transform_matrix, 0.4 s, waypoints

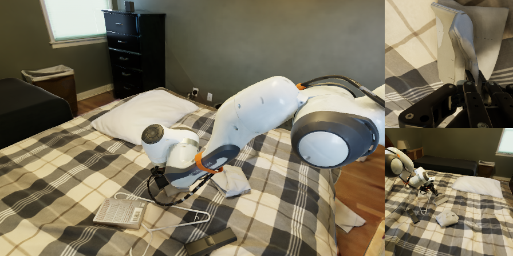R 762 174 90, 31 -36 -88, 24 92 -30, 9. Camera 198 550 724, 64 -57 -52, -63 -77 6
matrix: -0.922 0.238 0.306 0.762 0.117 0.924 -0.365 0.174 -0.369 -0.300 -0.879 0.090; gripper: 0.009

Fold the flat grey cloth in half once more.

matrix: -0.904 0.241 0.352 0.785 0.099 0.921 -0.377 0.188 -0.415 -0.306 -0.857 0.079; gripper: 0.030
